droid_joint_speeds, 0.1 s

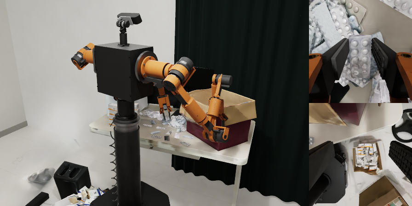R joints 122 -66 -83 -117 30 134 9, 374 -404 215, 25 1 -97, -1 -100 -1, 73. L joints -118 -97 139 -74 -10 86 87, 564 123 62, 21 -9 -97, -67 71 -21, 33. Camera -1033 -1088 918, 72 61 -34, 64 -76 0

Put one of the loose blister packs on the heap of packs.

[0.00, 0.00, 0.00, 0.00, 0.00, 0.00, 0.00, 0.00, -0.17, -0.29, -0.24, 0.73, 0.17, -0.58, 0.64, 0.69]
